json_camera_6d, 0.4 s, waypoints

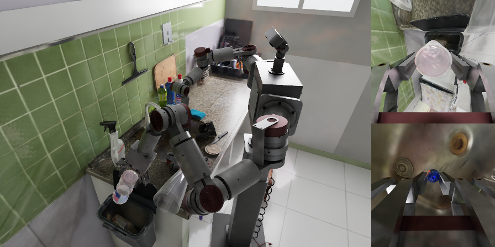R -18 94 1591, -5 84 54, -99 3 -14, 26. L -213 213 878, -40 64 66, 82 58 -6, 59. Camera 1040, 0 -83 -56
{"right": {"position": [-0.018, 0.094, 1.591], "rotation": [0.137, 0.543, -0.829, -0.989, 0.035, -0.141], "gripper": 0.026}, "left": {"position": [-0.213, 0.213, 0.878], "rotation": [0.419, -0.513, 0.749, 0.815, 0.576, -0.061], "gripper": 0.059}}

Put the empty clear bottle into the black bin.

{"right": {"position": [-0.016, 0.112, 1.602], "rotation": [0.147, 0.542, -0.827, -0.988, 0.042, -0.148], "gripper": 0.000}, "left": {"position": [-0.204, 0.259, 0.908], "rotation": [0.544, -0.485, 0.685, 0.819, 0.486, -0.305], "gripper": 0.017}}
